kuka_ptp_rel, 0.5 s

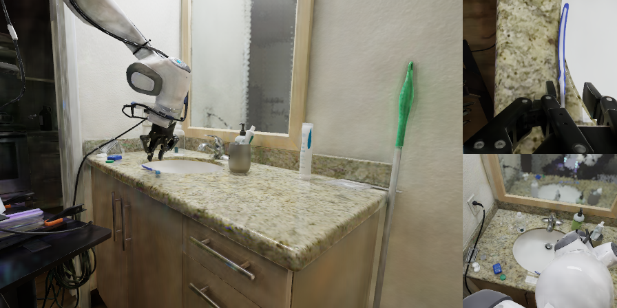R joints -33 10 -10 -133 38 126 45, 411 -243 57, 21 45 -87, 90 -43 0, 36. Camera -289 -828 204, 91 38 -14, 39 -92 3

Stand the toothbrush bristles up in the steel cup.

PTP_REL {A1 1.30, A2 4.03, A3 1.72, A4 -0.87, A5 3.95, A6 4.51, A7 -2.67}
GRIP(36.2)
